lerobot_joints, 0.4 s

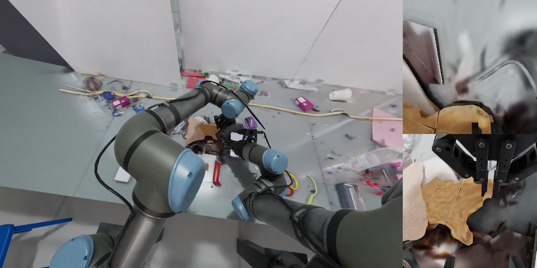R joints -48 -113 -138 26 89 31, 505 -84 75, 56 44 -70, 29 -90 -34, 46. L joints -117 -141 -60 -82 104 -40, 624 -44 18, -7 31 -95, 18 -93 -32, 10. Camera 150 0 764, 49 6 -87, 13 -99 0
{"right_j1.pos": -48.3, "right_j2.pos": -112.8, "right_j3.pos": -138.0, "right_j4.pos": 25.8, "right_j5.pos": 89.0, "right_j6.pos": 30.6, "right_grip.pos": 52, "left_j1.pos": -117.1, "left_j2.pos": -141.2, "left_j3.pos": -60.5, "left_j4.pos": -81.9, "left_j5.pos": 104.0, "left_j6.pos": -40.0, "left_grip.pos": 12}

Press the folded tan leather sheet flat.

{"right_j1.pos": -48.3, "right_j2.pos": -112.8, "right_j3.pos": -138.0, "right_j4.pos": 25.8, "right_j5.pos": 89.0, "right_j6.pos": 30.6, "right_grip.pos": 52, "left_j1.pos": -113.1, "left_j2.pos": -133.9, "left_j3.pos": -67.9, "left_j4.pos": -75.5, "left_j5.pos": 93.9, "left_j6.pos": -34.1, "left_grip.pos": 0}
